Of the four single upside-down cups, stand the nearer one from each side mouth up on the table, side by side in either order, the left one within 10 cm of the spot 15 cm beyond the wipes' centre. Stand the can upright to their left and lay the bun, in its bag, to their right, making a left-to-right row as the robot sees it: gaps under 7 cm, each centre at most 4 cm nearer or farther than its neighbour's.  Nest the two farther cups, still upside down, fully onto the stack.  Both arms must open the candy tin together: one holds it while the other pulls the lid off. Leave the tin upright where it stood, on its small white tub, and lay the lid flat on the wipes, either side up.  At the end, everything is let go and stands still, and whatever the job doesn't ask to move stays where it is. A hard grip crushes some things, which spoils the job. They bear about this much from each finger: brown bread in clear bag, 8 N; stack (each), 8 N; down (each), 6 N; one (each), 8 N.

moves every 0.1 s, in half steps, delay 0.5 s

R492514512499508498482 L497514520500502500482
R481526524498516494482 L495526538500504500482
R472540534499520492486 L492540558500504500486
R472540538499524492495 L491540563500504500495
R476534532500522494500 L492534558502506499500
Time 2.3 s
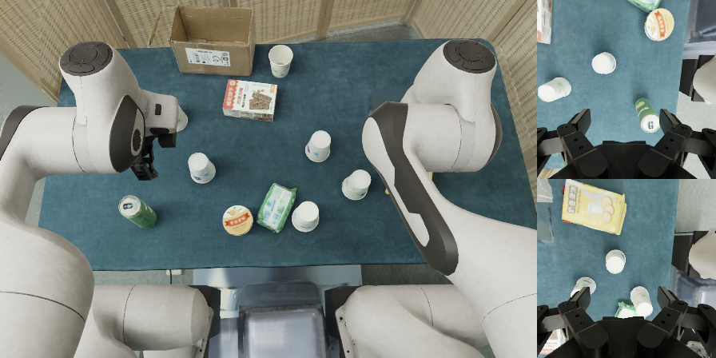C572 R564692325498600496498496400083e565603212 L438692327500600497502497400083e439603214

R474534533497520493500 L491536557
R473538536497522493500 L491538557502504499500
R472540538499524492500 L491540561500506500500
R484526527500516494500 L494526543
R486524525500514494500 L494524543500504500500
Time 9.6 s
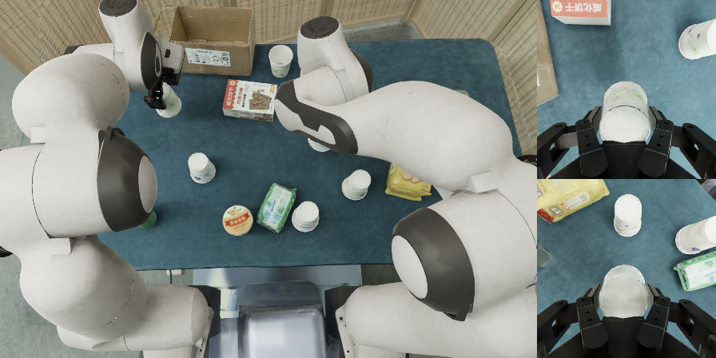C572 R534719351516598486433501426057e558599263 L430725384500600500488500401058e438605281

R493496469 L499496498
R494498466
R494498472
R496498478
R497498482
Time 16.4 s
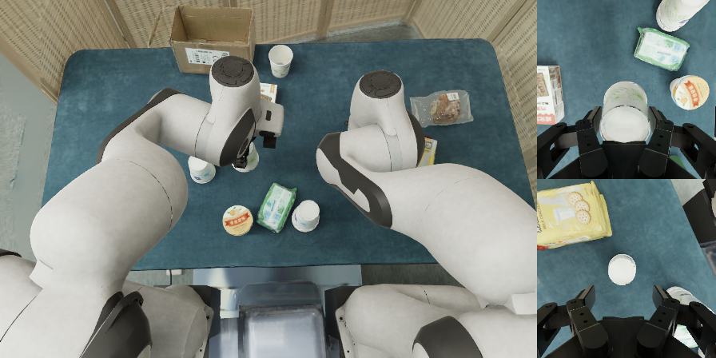C572 R562723334512599492457498410073e561597238 L490716335499600500488500401058e444597242

R535502530501490502500 L532498471
R542498533501488502500 L541498466
R562498545501488504500 L558494451
R539502530499492503500 L536494470
R529500527501492502500 L507498495
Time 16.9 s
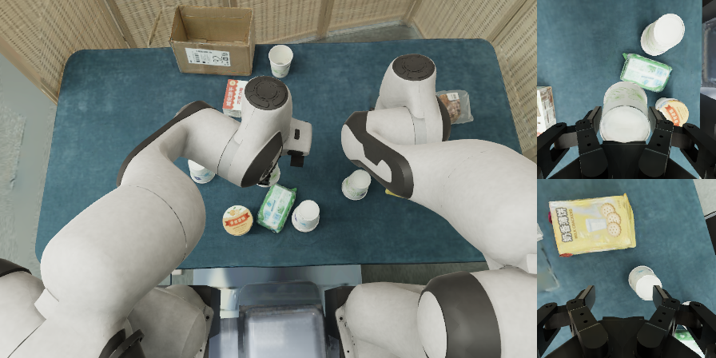C572 R572723341510599493464498407073e563597245 L500715327499600500488500401058e444597238

R538498533501488502500 L494502507
R564498545501488504500
R543502529499492503500
R530500529501492504500
R534496534501488504500
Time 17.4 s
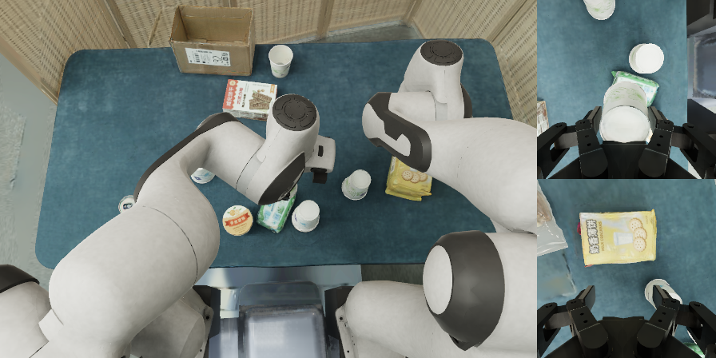C572 R582723349509599495473498404073e566597253 L508714320499600500488500401058e444597236

R560498546501488504500
R541504530499492503500
R529502527500492504500
R536496534501488504500
R560496546501488504500
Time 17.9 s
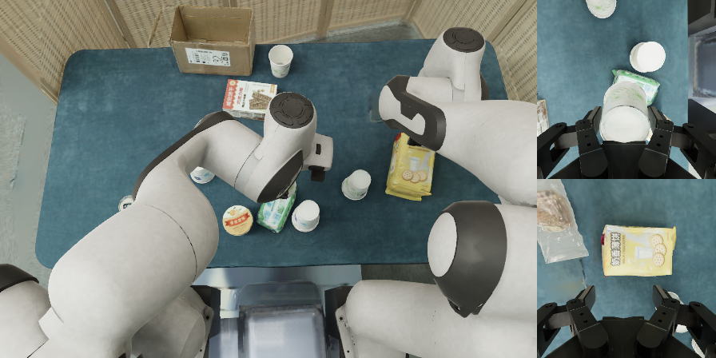C572 R594722358508600497483498401073e569598260 L508714320500600500488500401058e444597236

R538502528499492503500
R529500527500492504500
R538496533501488504500
R560496546501488504500
R539502530499494503500
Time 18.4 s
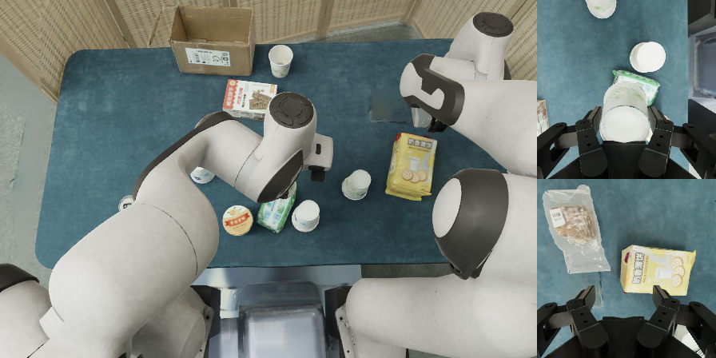C572 R608722367506600498492499400073e572601269 L508714320500600500488500401058e444597236

R528500530500492504500
R538496533500488504500
R554498542501488504500
R539502530500492504500
R520500525501494504500
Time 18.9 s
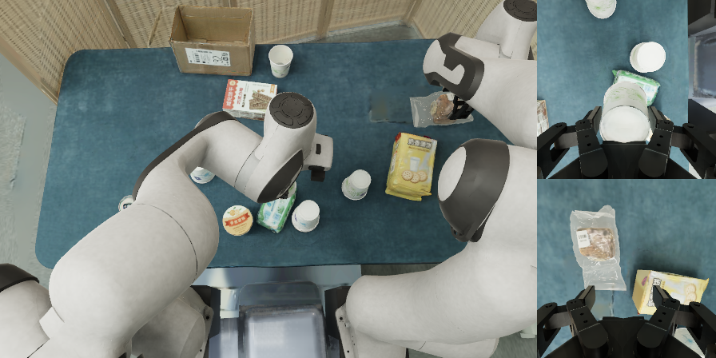C572 R619722376504600499502499400073e577605279 L508714320500600500488500401058e444597236

R518494521501494502500
R525498521501494502500
R519502516
R512500515501496502500
R511498511
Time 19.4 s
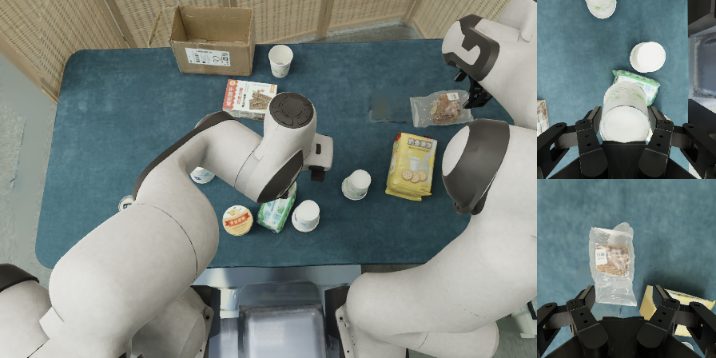C572 R628722383501600499509499400073e581609285 L508714320500600500488500401058e444597236

R510498509501498502500
R510500509499498503500
R509500512499496503500
R506498511
R503500507
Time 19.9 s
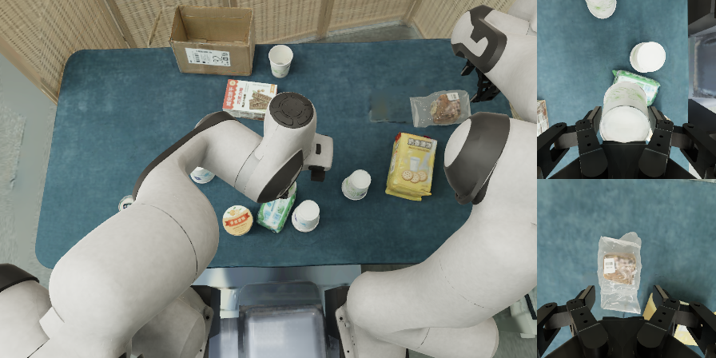C572 R633722386501600500513500401073e583612288 L508714320500600500488500401058e444597236

hold
hold
hold
hold
hold
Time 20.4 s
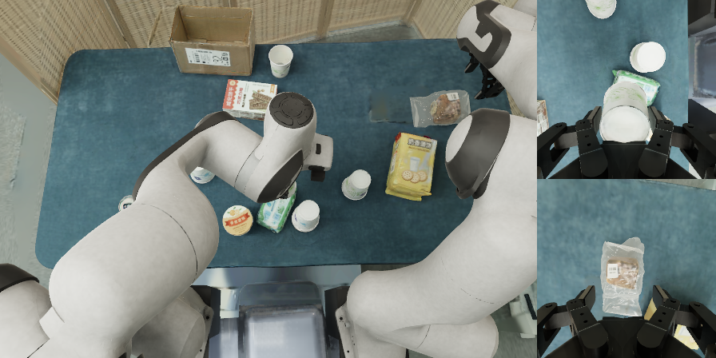C572 R636722388501600499515499401073e584614290 L508714320500600500488500401058e444597236

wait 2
R516512503501500502479 L518502485
R534526505501500502479 L538502469
R551542506500502500483 L550504458
R555546510501502497492 L547502461
R540534511 L533502475
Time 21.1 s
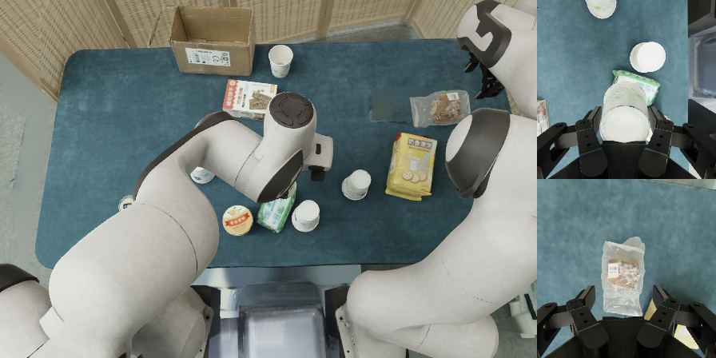C572 R635722388500600499515499401073e585615291 L508714320500600500488500401058e444597236

R542532510 L533504475
R548538510500502500500 L536506472
R555546510 L539508468
R541556508 L525524480
R524558508 L510540492
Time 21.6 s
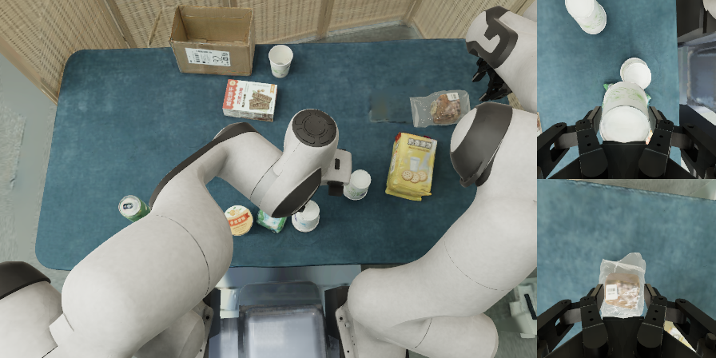C572 R646731390500600500514500401052e590621296 L518715312500600500487500401058e445597236

R513546506 L502540499
R506548504 L501542502
R501548502 L501546502
R496550501 L498562501
R499546503 L500566500
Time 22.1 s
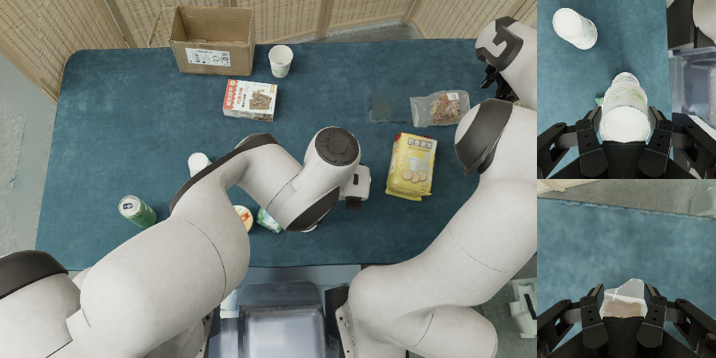C572 R657744391500600499513499401052e596630302 L525720306500600499488499401058e448597239

R486528503 L499552503
R472518504 L499542503
R455508506 L499530503
R449500506 L501524502
R447494507 L500510500
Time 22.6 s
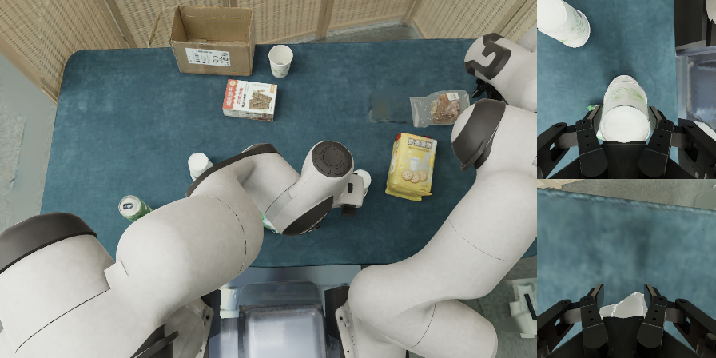C572 R657757391500600499513499401052e598636305 L526734306500600499488499401058e453598249

R449496506
R450500504 L500498500501500502515
R449500502 L497498499501500502515
R449500500 L498498501500500500512
R448500498
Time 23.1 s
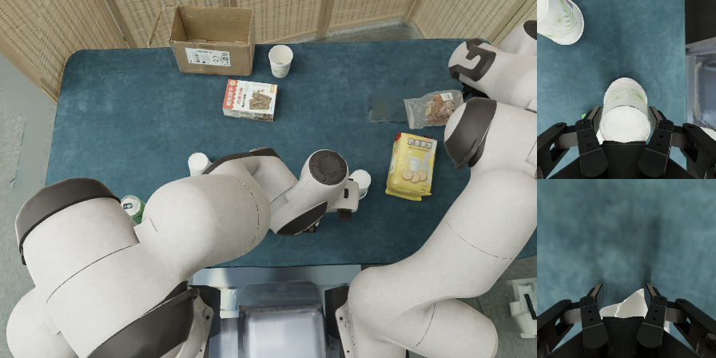C572 R646759393499600500513500401052e595635307 L526742306500600499488499401058e457599257

R449500495 L498478501
R447500494 L498456501
R451500495 L496432500
R457498493 L495426498500498500500
R470498494 L494444500
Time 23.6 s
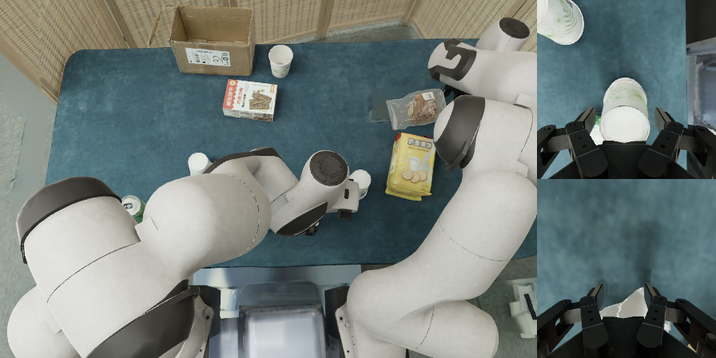C572 R633759395499600500513500401052e589632306 L526741306500600500488500401073e456599255

R470498494 L471464513498492501500
R466498495 L449478523498484501500
R464500494 L440478529500482500500
R466498495 L441486526500484500500
R468498495 L443500525500484500500
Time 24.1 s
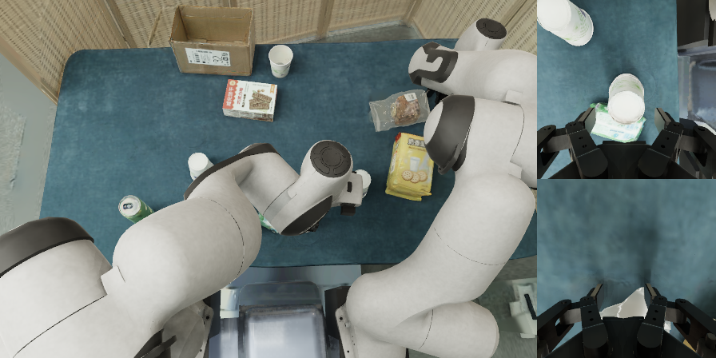C572 R621759394500600500513500401052e584628306 L524726307500600500490500401073e450597243

R466498494 L435508533499482498500
R464498494 L435504533499482498494
R466498494 L438500529500482500494
R467498493 L440502529500482500500
R466498489 L436504530500482500500
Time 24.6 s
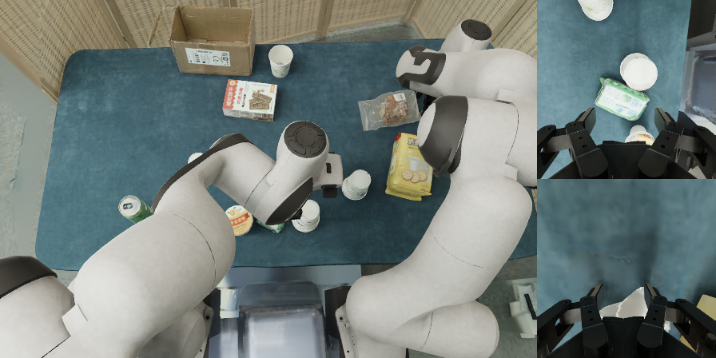C572 R613759393499600500513500401052e581626305 L510723314499600500505500400073e446597237

R468498488 L435504531500482500500
R468498488 L437502532502484499500
R468498488 L439502531502482499500
R467498487 L436502530500482500500
R467498485 L435504531501482502500
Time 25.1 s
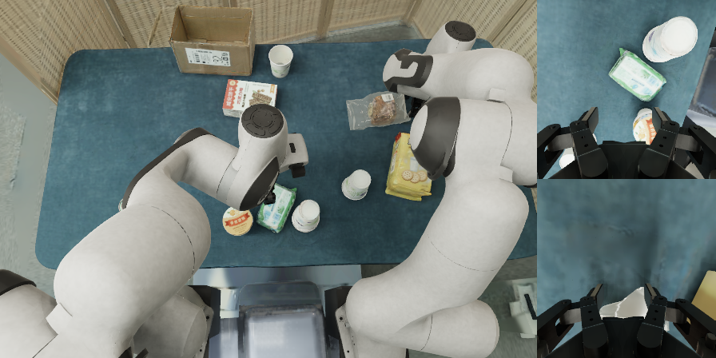C572 R604759392500600500513500401052e578624304 L493724322500600499523499403067e445597236

R472498487 L437504532501482502500
R474498488 L440506533500482500500
R477498489 L440506533500484500500
R477498489 L440518533500486500500
R479498491 L443530530500488500500
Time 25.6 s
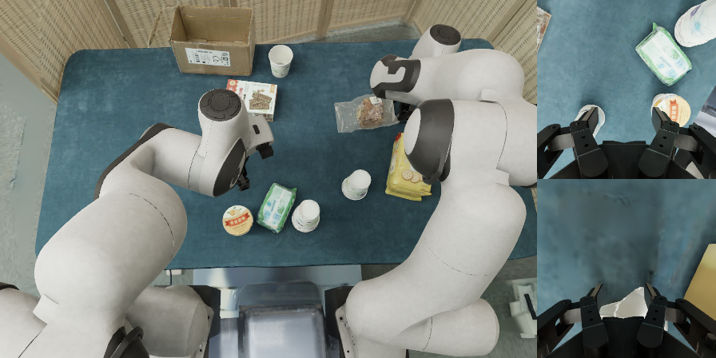C572 R595759390500600499513500401052e575622303 L476724330500600500539500408067e444597237

R482498492 L450536527500492500500
R486498492 L458542526
R486498492 L463550522500498500500
R492498495 L478540515
R496498495 L490516508
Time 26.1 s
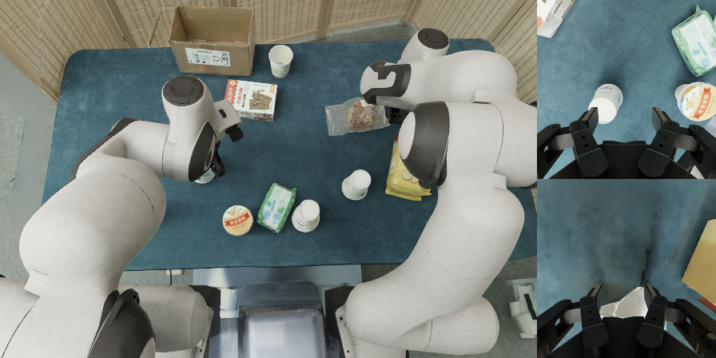C572 R589759388500600499513500401052e572620301 L460728338500600500553500415067e444597244

L503492503
R512484498 L502494499
R525470499
R523444498
R510430498
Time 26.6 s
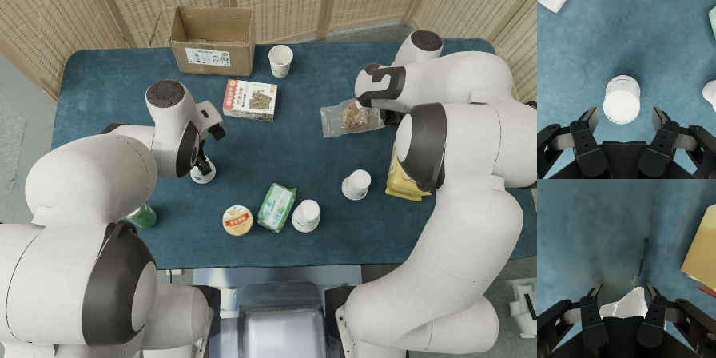C572 R586759387500600499513500401052e571619300 L453737342500600500555500416067e443597255

R497446497
R489452493
R484450491
R478440493
R465442492500502500533
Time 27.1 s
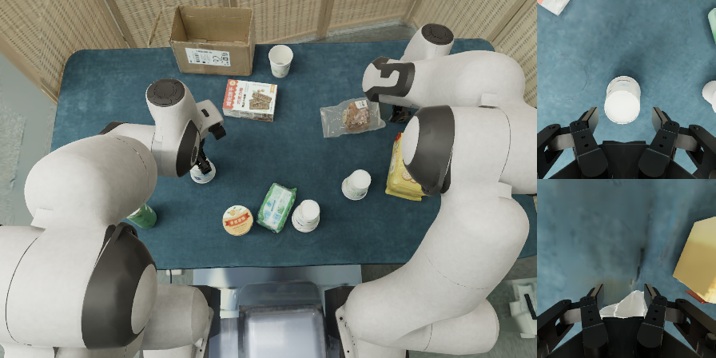C572 R590750387500600500513500401052e572616296 L453737342500600500555500416067e443597255

R455458489500502500533
R451466488499500498530
R447462490499500498521
R453464490499500498512
R456468491
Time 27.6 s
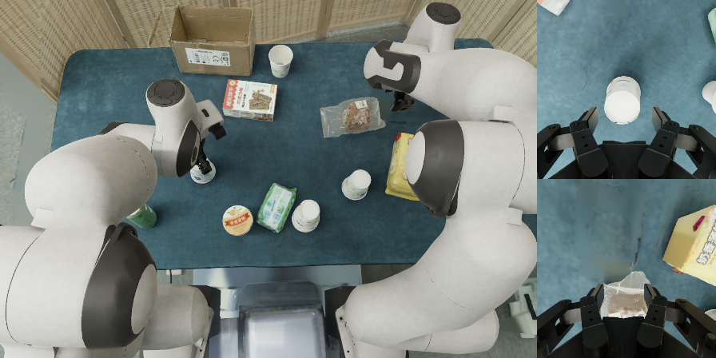C572 R585735386499600500513500401055e569610288 L453737342500600500555500416067e443597255

R473480491
R478484493
R480486492
R476484494
R483484494
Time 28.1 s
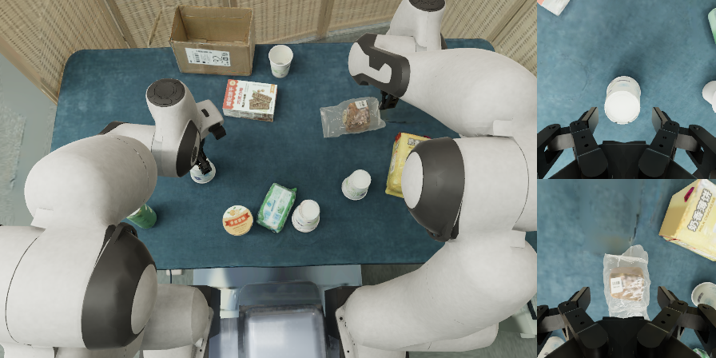C572 R571727385500600500513500401085e566606282 L453737342500600500555500416067e443597255

R489490493
R490492495
R487492494
R490490495
R490490495
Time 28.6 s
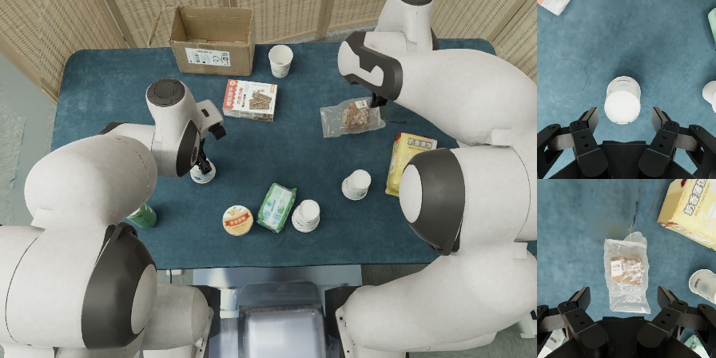C572 R565723384500600500513500401085e565604279 L453737342500600500555500416067e443597255

R494494496
R499498496
hold
hold
hold
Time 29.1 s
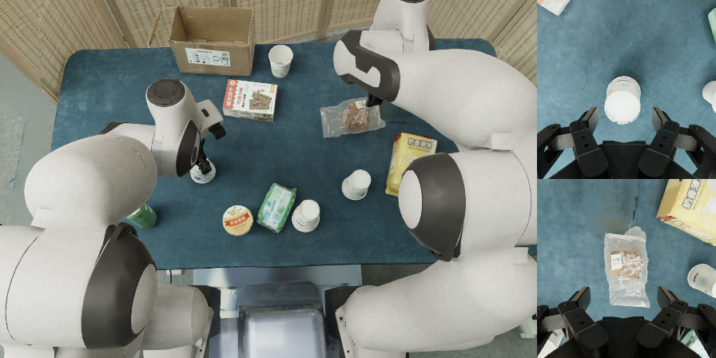C572 R562721384500600500513500401085e564604278 L453737342500600500555500416067e443597255

hold
hold
hold
hold
L498506501
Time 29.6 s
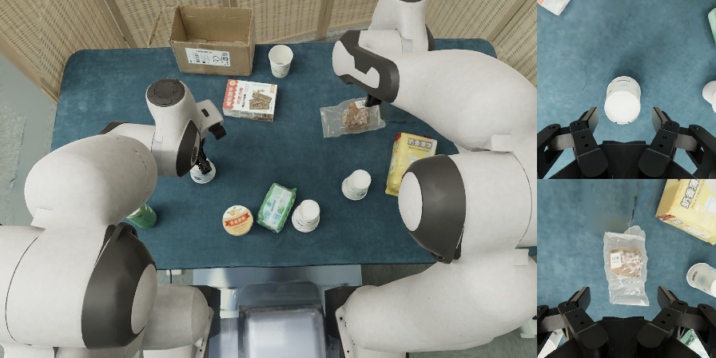C572 R562720383500600499513499401085e564604277 L453737342500600500555500416067e443597255

L499510503
L499512503
L499512503
L497512503
L497510503
L499512503500500500491
L498512501500500500491
L498510501500500500494
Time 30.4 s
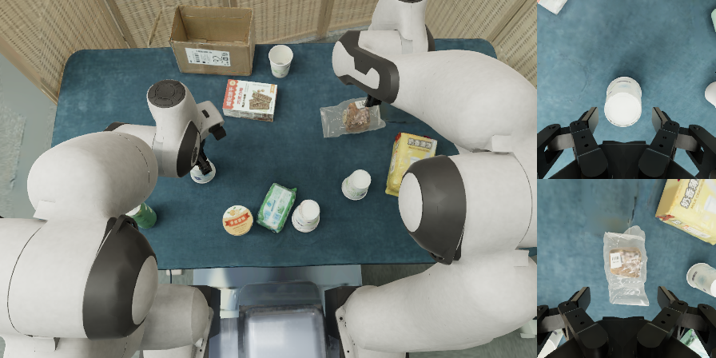C572 R562720383500600500513500401085e564603277 L453739342500600500555500416067e443597258

L498510501
L498510501
L500512500
L498514501
L498512501
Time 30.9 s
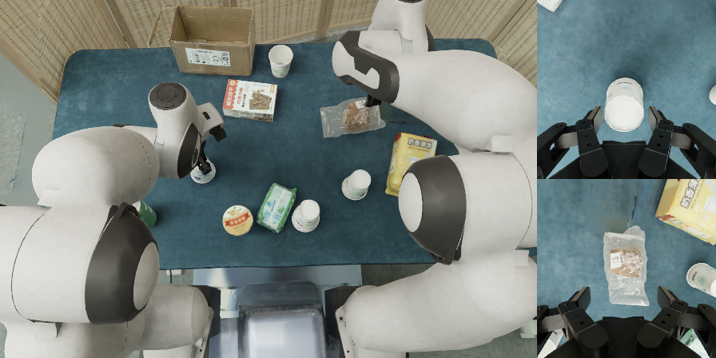C572 R562720383500600500513500401085e564603277 L453742343500600499555500416058e443598261

L498510501
L498510501
L498512501
L498510501
L498512501
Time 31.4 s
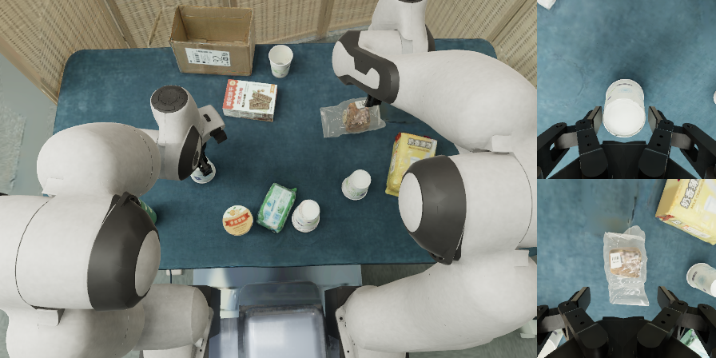C572 R562720383500600500513500401085e564603277 L453745343500600499555500416058e443599264

L498512501
L498510501
L500512500
L498510501
L498510501
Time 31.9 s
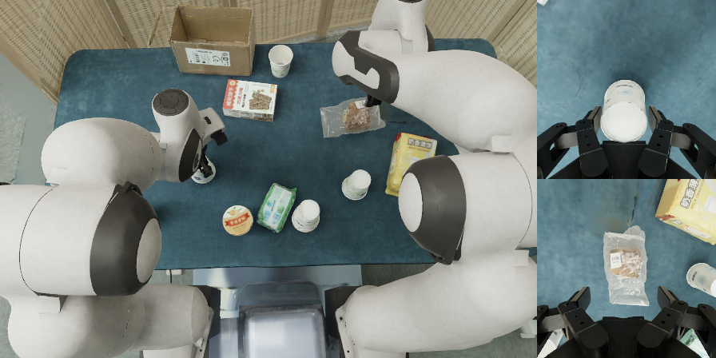C572 R562720383500600500513500401085e564603277 L453748343500600499555500416058e443600267

L498506501
hold
hold
hold
R479490491501502508500 L498478501
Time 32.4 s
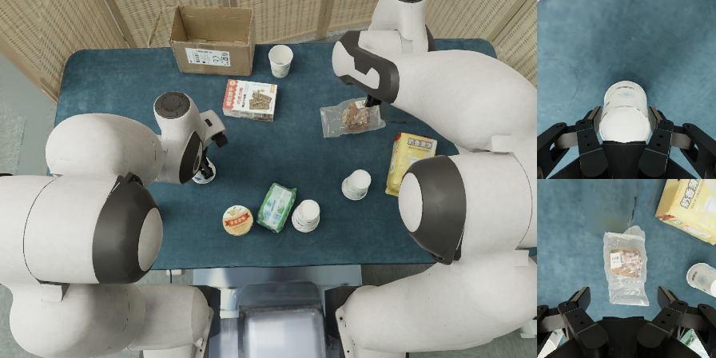C572 R562720383500600500513500401085e564603277 L453750343500600499555500416058e442600269

R460480479499502515500 L498454501499498498500
R441470468499502520500 L499434498494494489500
R441468467497502520500 L502434495491492482500
R445474472498500522500 L503448497490492480500
R445474472498500522500 L503452497491492482500
R445472472498502522500 L506448498490492480500
R439468467498502522500 L506444498490490478500
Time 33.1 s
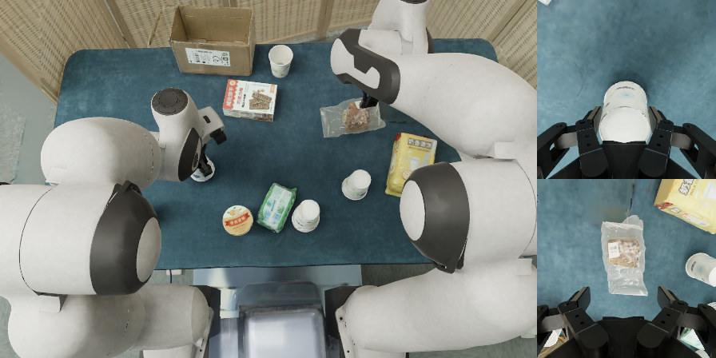C572 R556717380492600500511500401085e564602273 L452743343502600498557498418058e442599265

R460480479499500515500 L501462497493494486500
R461482480499500515500 L506470498493494486500
R450478476499502520500 L514468497492492484500
R435466469498500524500 L513456500490490478500
R459476477499500515500 L506468500494494485500
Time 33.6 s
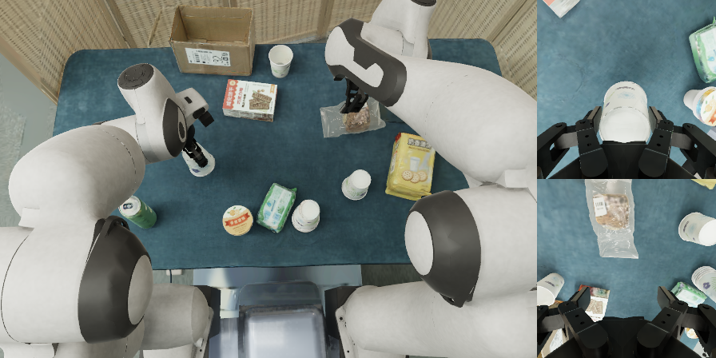C572 R540709372473596498509500400085e563599265 L453730343520598491562480424058e441597255

R461480480499500513500 L511480500494494485500
R451478478498502518500 L520482501492492484500
R435466469498502524500 L522474502490490478500
R459476477499500515500 L512480504494494485500
R464482479499500515500 L513488501494494485500
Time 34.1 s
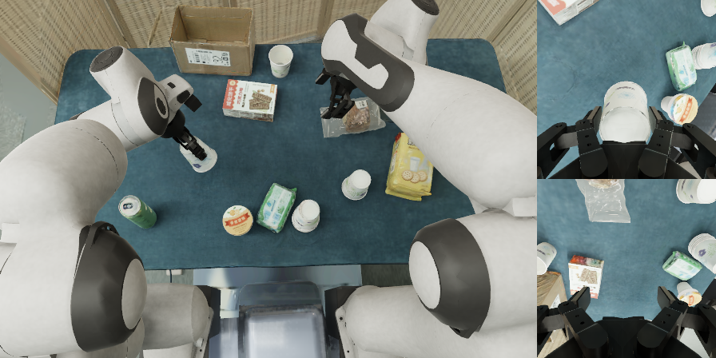C572 R529703366459591497509501400085e563598258 L454722343533593486564467431058e440597253

R451478478499502520500 L522488502491492482500
R435466469498502524500 L527484505490490478500
R459476477499500515500 L517488506495494487500
R461478480499500515500 L518488504496494484500
R451476478499502520500 L525486504492490479500
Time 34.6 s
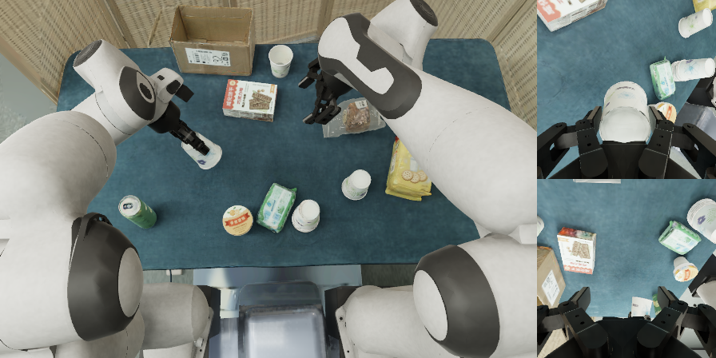C572 R518698360447585497507500400085e563597252 L457718343546587483564454438058e439597254

R438468470498502522500 L525484505489490476500
R465480481500500511500 L529484509488488474500
R492494496 L535476508487484471500
R504502505 L537476508486482467500
L535476508486484467500
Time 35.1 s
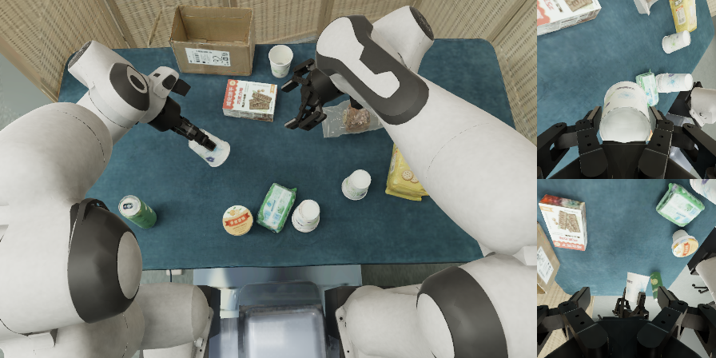C572 R505691354433574496505500400085e563597248 L463715344561577481561440448058e438598259

L536478512487484466500
L536478512488484468500
L536476510488484468500
L535474508486484469500
L535476508486482469500
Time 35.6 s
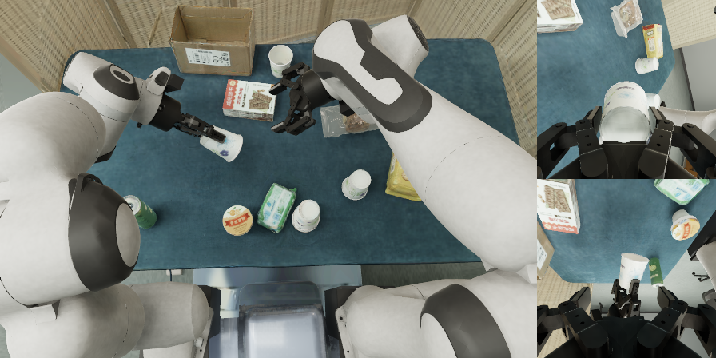C572 R501689351430571496505500400085e563596245 L471711346581557483549420466058e437599265

L535476508486482469500
L523484504493490481500
L519484506496492482500
L520480508493490481500
L522484507492488479500
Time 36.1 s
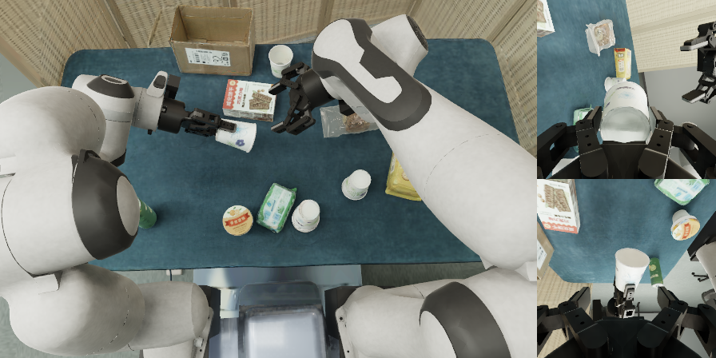C572 R500689351430571496505500400085e563596245 L479706348595530490529406484058e435601272

L514492503496492489500
L512486504498494490500
L512484504498494488500
L516486503496492484500
L515488505494492485500
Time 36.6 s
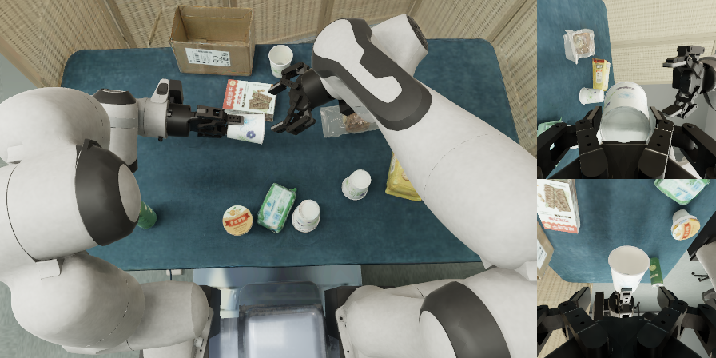C572 R500689351430571496505500400085e563596245 L485704349599513498513401495058e435602275

L515488505498494488500
L508490504500496494500
L503492501
L500494500
L501492502
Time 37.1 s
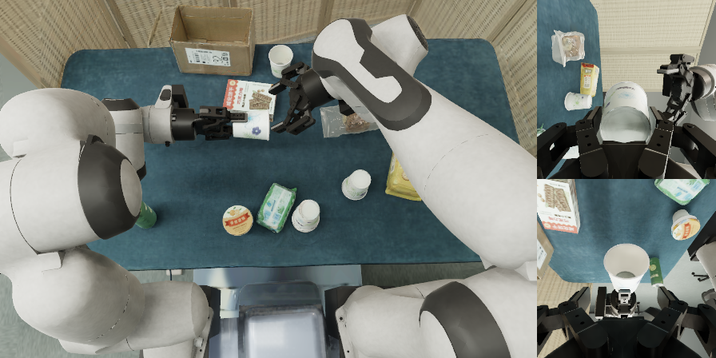C572 R500689351430571496505500400085e563596245 L488702350600503504503400500058e435603277

L503492501
L503494501
hold
hold
hold
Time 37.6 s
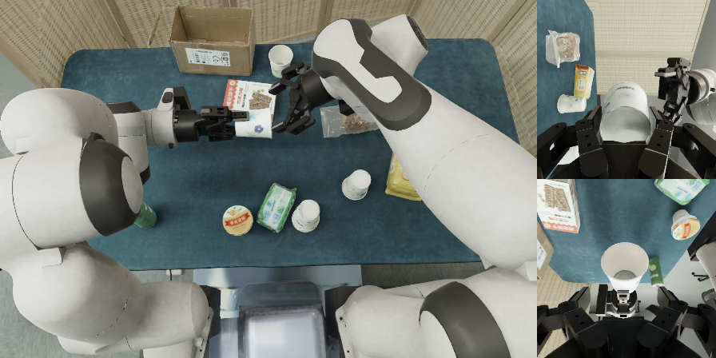C572 R500689351430571496505500400085e563596245 L488701351600501505501400501058e435604278

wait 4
R487514499
R471528498
R463540497
R463540497
R470530499
R474526499501498502500
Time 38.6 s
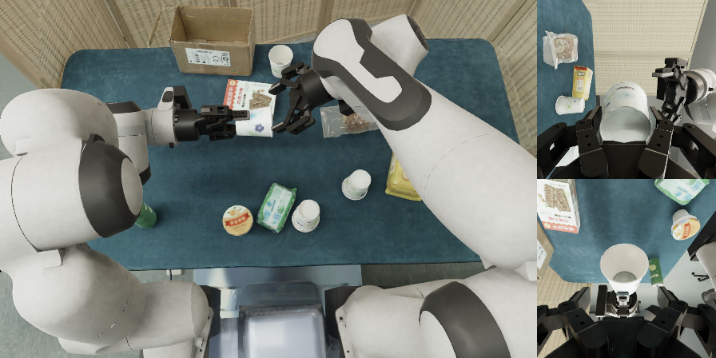C572 R500689351430571496506500400085e563597246 L489700351600500505500400500058e435603278

R480520499
R487516500
R494506500
hold
R500500500501502497481
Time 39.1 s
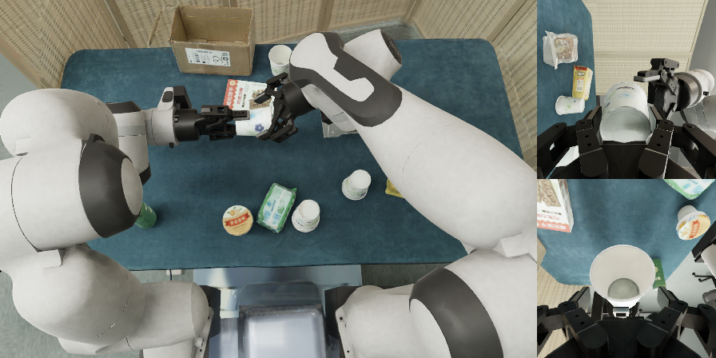C572 R491698350429571495506499400085e561597251 L489700351600500505500400500058e435603278

R500500500501502497481
R499500498500500500485
R501500497500500500494
hold
hold
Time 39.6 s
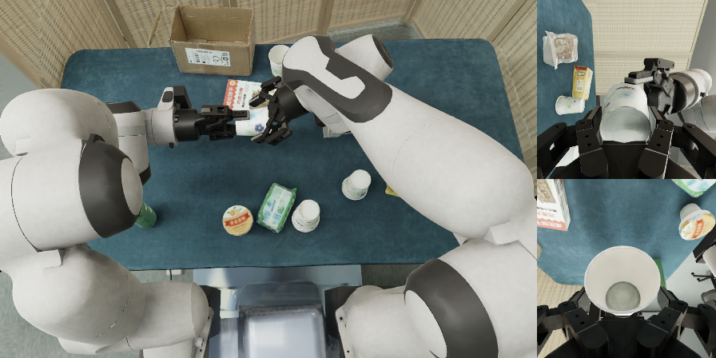C572 R489700350429570495506500400081e560597253 L489700351600500505500400500058e435603278

L491502499
L482502498
L476500498
L473500497
L465502498
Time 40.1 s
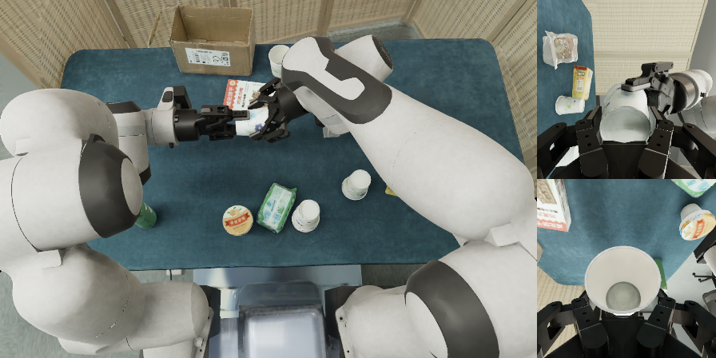C572 R489700350429571495506500400065e560597253 L489700351600500505500400500058e435603278

L456502497
L439502497
L431502493499504503500
L438502493
R501504502502496495500 L442504483498504518527
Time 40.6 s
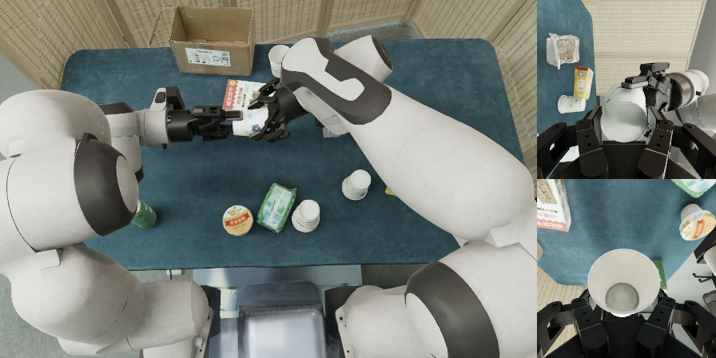C572 R489700350429571496506500400066e560597253 L482700350600500506500400500058e432604278

R501508504506494487500 L443510474497506531527
R500506504504496488500 L460502479496504525524
R498512507507494485500 L469500475496504523515
R503520509511490477500 L474518469495506532506
R500524513514488469500 L462510467494506541500
